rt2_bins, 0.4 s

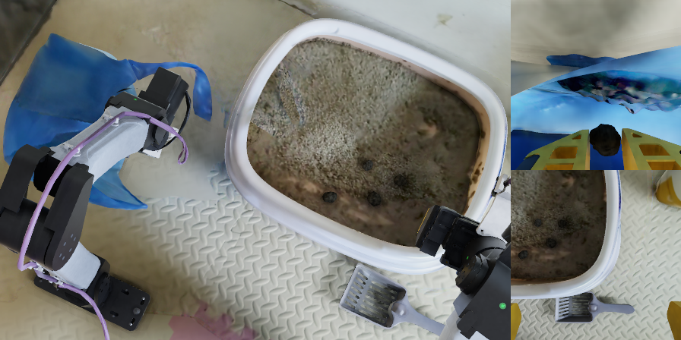R 278 -275 303, 45 1 -89, 0 -100 -1, 93. L 266 344 53, 3 70 -71, -97 -15 -18, 16. Camera 39 -65 1136, 24 11 -97, 41 -91 0

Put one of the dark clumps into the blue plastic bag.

0 128 128 128 128 128 128 0 128 128 128 128 128 128 222
